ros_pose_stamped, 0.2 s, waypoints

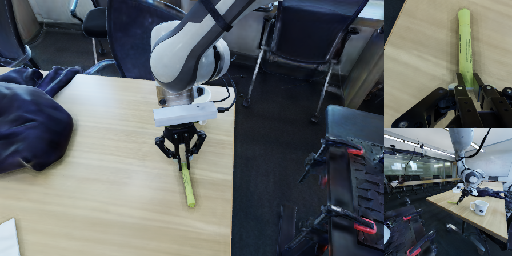R 566 65 19, -25 43 -87, 87 49 0, 18. Camera 440 391 564, 20 -63 -75, -95 -31 1
pose: {position: {x: 0.5657, y: 0.0645, z: 0.0188}, orientation: {x: -0.486, y: -0.835, z: -0.130, w: 0.225}}
gripper: {position: 0.0178}

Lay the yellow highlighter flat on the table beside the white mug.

pose: {position: {x: 0.5657, y: 0.0646, z: 0.0187}, orientation: {x: -0.486, y: -0.835, z: -0.129, w: 0.224}}
gripper: {position: 0.0569}
